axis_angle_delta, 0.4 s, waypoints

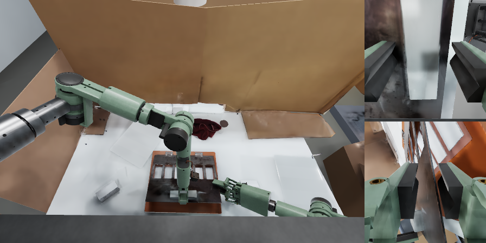R 338 -144 71, 45 80 -40, -45 -19 -87, 19. L 299 -6 98, -31 0 -95, -95 -1 31, 50. Base. Head 0 52. Camera 106 -1 783, 62 0 -78, 1 -100 0

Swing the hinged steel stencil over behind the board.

right position: 0.0 0.0 0.1; gripper: 1.8
left position: -0.8 1.2 3.7; rotation: -0.87 -0.02 0.50 0.4; gripper: 5.1
base: 0.0 0.0 0.0
head: 0.0 -0.1
